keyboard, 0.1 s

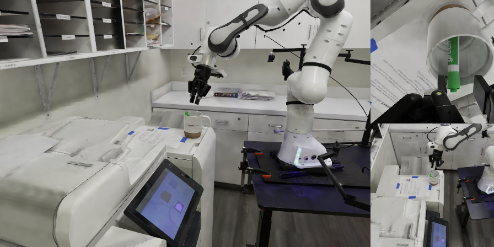R 42 300 1120, -28 93 -23, 63 -1 -78, 33. Camera 454, 0 35 94, 100 1 0

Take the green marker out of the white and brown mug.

> a2 f8 s2 e1
